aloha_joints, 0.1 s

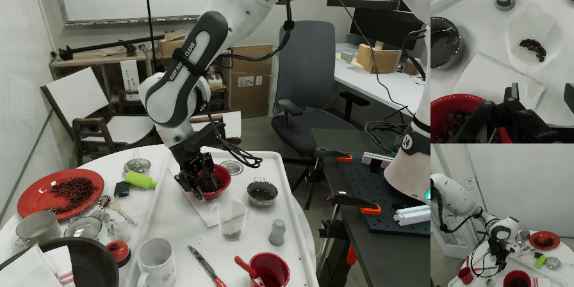R joints 0 51 -6 -98 18 118 11, 516 -8 118, -46 23 -86, 47 88 -1, 51. Camera 434 572 638, 9 -85 -52, -99 -10 0
[0.005, 0.888, -0.110, -1.712, 0.318, 2.065, 0.195, 0.61]

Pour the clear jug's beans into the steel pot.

[0.012, 0.917, -0.103, -1.725, 0.319, 2.118, 0.173, 0.56]
